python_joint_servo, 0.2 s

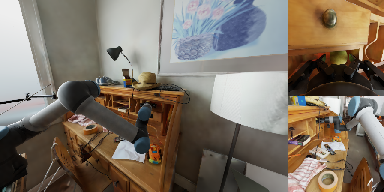R joints -234 -32 70 -200 -15 -197, 747 -400 280, 93 36 -8, -36 93 0, 85. Camera 93 -732 509, 84 50 -21, 51 -86 0
arm.servo_j([-4.088, -0.566, 1.218, -3.495, -0.262, -3.433])
arm.gripper.move(0.085)

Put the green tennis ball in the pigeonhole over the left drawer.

arm.gripper.move(0.045)
